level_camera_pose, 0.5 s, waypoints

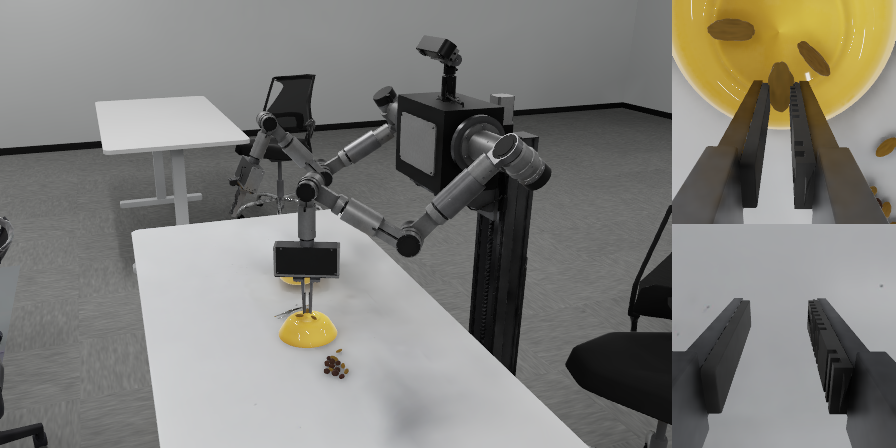R -332 716 2078, -40 91 -14, -33 0 94, 24. L -72 785 1529, -1 100 0, 100 1 -4, 9. Camera 869, 0 34 94, 100 0 0
R417679770460591486467500594024 L482696632499600500600501496009

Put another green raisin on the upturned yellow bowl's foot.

R417679770460591486467500594025 L482699632499600500600501495008
